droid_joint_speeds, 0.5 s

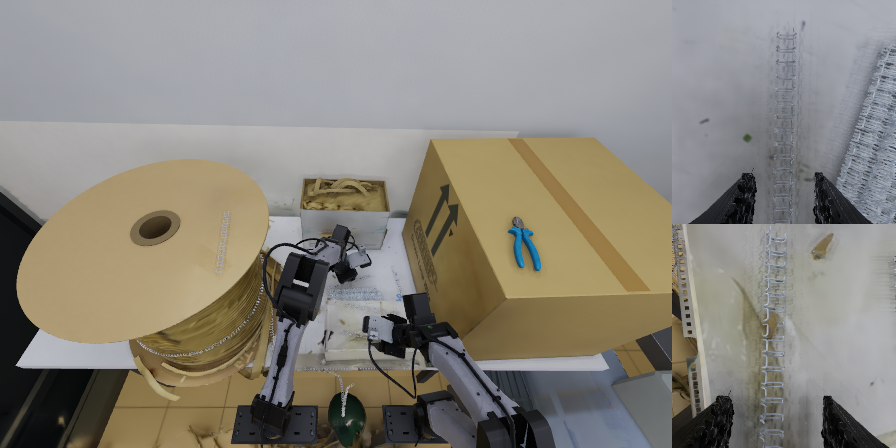R joints 9 63 27 -32 -29 -69, 203 -76 132, 26 53 -81, 97 -17 19, 45. L joints -18 134 94 -34 18 48, 449 -18 48, 13 -38 -91, -94 -35 1, 31. Camera -72 57 959, 64 -2 -76, 0 -100 2

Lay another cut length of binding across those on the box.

[-0.01, -0.16, 0.33, -0.45, 0.01, 0.04, 0.51, 0.00, 0.10, -0.02, 0.10, 0.00, 0.02, 0.68]
